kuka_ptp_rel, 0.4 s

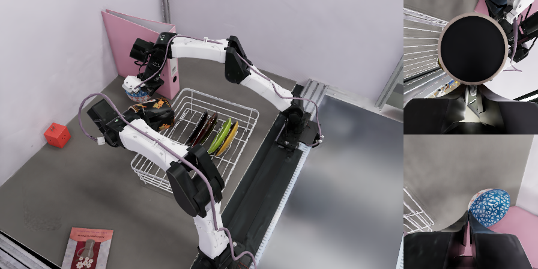R joints 18 146 145 -67 -14 -63, 535 -125 97, 26 35 -90, 96 -16 21, 4. L joints -14 101 91 -48 48 -64, 355 75 250, 16 -81 -56, 52 -42 75, 19. Camera -107 614 1031, 31 -55 -78, -87 -49 0

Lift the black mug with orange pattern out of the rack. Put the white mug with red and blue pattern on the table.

R: PTP_REL {A1 -0.04, A2 -0.16, A3 -3.94, A4 3.40, A5 0.00, A6 -0.25}
R: GRIP(0.0)
L: PTP_REL {A1 0.09, A2 0.03, A3 0.12, A4 0.05, A5 0.43, A6 -0.04}
L: GRIP(0.0)
